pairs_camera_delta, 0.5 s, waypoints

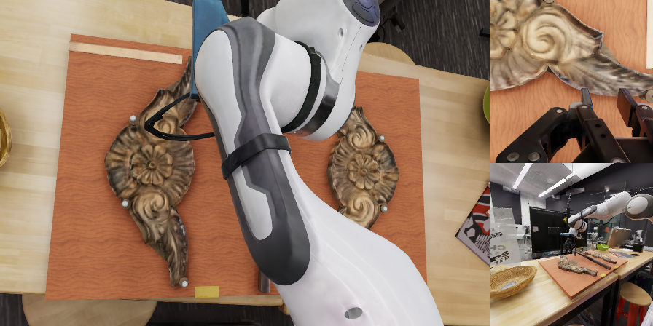R -73 -132 661, -56 12 82, 3 -99 16, 33. Camera 732, 24 -13 -96

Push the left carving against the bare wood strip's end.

position x=+17 y=+7 z=+7 rotation rx=+0.6 ry=+2.3 rz=-0.2 grip=+1
